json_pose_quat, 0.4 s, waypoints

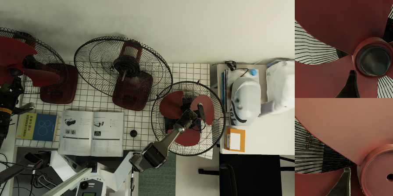R 273 -585 113, 6 -16 -99, -97 -24 -2, 79. L 381 231 454, 92 13 -36, -27 89 -37, 63. Camera 210 -347 1213, 15 0 -99, 2 -100 0
{"right": {"position": [0.273, -0.585, 0.113], "rotation": [0.042, 0.783, -0.616, 0.073], "gripper": 0.079}, "left": {"position": [0.381, 0.231, 0.454], "rotation": [0.559, -0.224, 0.795, -0.074], "gripper": 0.063}}

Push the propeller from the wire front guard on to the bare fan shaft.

{"right": {"position": [0.273, -0.585, 0.112], "rotation": [0.042, 0.784, -0.615, 0.073], "gripper": 0.038}, "left": {"rotation": [0.559, -0.226, 0.795, -0.074], "gripper": 0.064}}
